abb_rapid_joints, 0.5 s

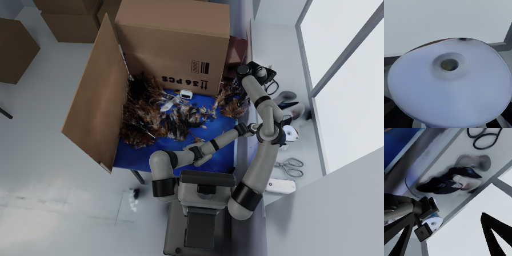R joints -112 22 -92 -59 16 68 -82, 512 -263 520, 12 -38 -92, 70 -63 35, 89. L joints -17 -27 -51 -71 -4 21 -47, 348 -427 319, -21 -95 -22, -98 22 0, 78. Camera -194 48 1392, 46 2 -89, 7 -100 1
T_ROB_R: MoveAbsJ [-112.0,22.1,-92.3,-59.2,15.9,68.5,-81.5], vmax, fine, tool0;
T_ROB_R: g_MoveTo 89.4;
T_ROB_L: MoveAbsJ [-17.1,-27.4,-50.6,-70.8,-3.5,20.7,-46.8], vmax, fine, tool0;
T_ROB_L: g_MoveTo 77.8;

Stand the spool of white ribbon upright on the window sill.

T_ROB_L: MoveAbsJ [-15.4,-30.8,-50.9,-64.1,-5.5,16.3,-46.9], vmax, fine, tool0;
T_ROB_L: g_MoveTo 36.8;
